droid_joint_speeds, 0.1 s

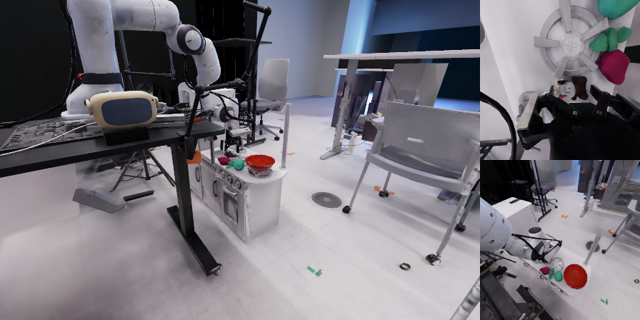R joints 5 87 5 -74 -17 161 -73, 594 107 21, 0 -1 -100, -100 -6 0, 87. Camera -37 -971 526, 49 77 -40, 84 -54 0

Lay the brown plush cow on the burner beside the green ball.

[0.00, 0.00, 0.00, 0.01, 0.00, -0.01, -0.01, 0.05]
